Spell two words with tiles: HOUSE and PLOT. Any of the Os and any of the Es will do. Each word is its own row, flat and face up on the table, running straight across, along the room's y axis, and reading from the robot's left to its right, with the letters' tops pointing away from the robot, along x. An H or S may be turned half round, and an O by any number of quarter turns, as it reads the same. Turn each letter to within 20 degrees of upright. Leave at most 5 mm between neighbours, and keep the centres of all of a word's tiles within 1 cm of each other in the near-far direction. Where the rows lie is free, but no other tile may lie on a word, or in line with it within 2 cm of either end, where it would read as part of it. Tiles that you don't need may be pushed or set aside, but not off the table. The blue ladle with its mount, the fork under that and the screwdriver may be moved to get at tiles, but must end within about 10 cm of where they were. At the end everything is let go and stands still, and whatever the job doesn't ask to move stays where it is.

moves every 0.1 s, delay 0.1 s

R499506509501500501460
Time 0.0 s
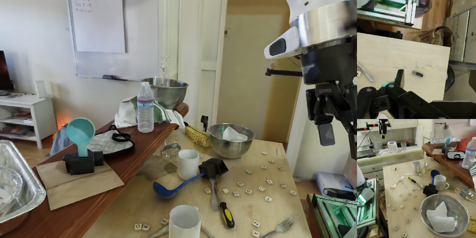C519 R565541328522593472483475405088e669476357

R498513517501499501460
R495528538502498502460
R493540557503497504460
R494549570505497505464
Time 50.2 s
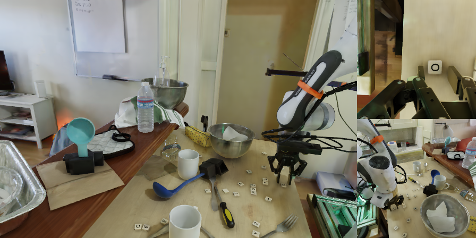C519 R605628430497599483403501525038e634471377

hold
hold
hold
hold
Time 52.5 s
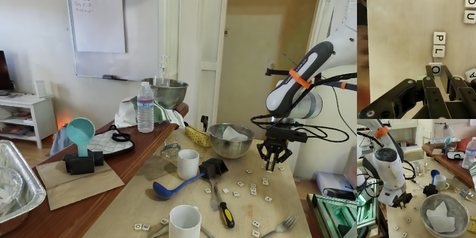C519 R593622443491599486404496528017e631471378

R496525504497501496490
R498518503499500497490
R497513501
R496510500
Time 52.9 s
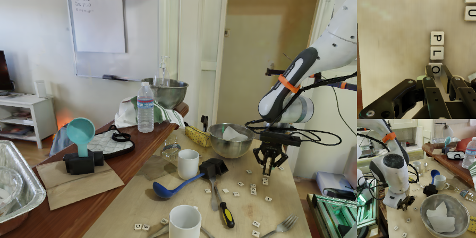C519 R593626443493598484405498530017e626473382

R496508499
R497508499
R498508499
R498508500
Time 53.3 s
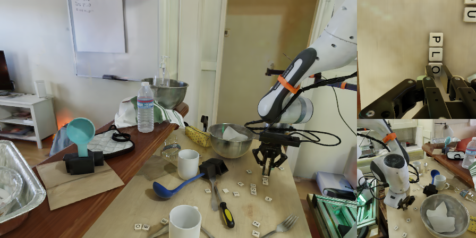C519 R592626442493598484404498529017e625473383

R499508500
R499508500
R499508500
R499508500
R500506501
R500504502
R500503501
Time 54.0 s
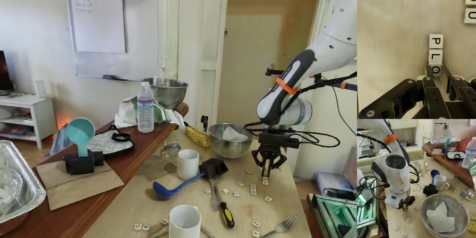C519 R592627442494599484404499529017e624473383

R500503501
R500503501
R500503501
R500503501
R500503501
R500503501
R500503501
R500503501
R501503503
R501503505
R501503505
R501503505
R501503503
R501504502
R500503501
R500500502
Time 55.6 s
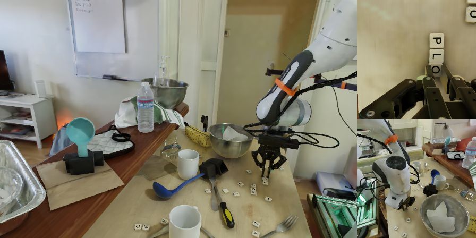C519 R592629442495599484404500529017e623474384

R500499502
R500499502
R500499502
R500499502
R500499502
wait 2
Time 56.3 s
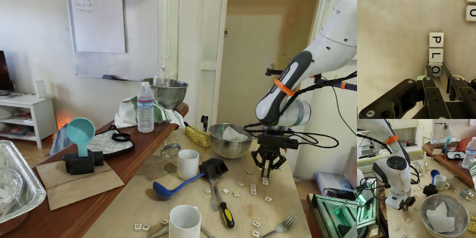C519 R592629443495599484404500529017e623474384

hold
hold
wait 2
R500499499499500500521
R500499498499500500521
